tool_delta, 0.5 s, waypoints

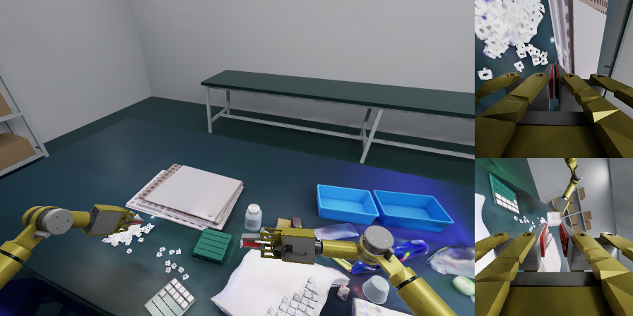R 29 603 446, -97 13 20, -5 -94 34, 19. L -395 706 614, 37 71 60, 43 -70 57, 2. Base. Camera 809, 0 55 83, 100 0 0

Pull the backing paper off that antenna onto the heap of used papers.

R554505488488518475487 L583455503504507486498 B500500500
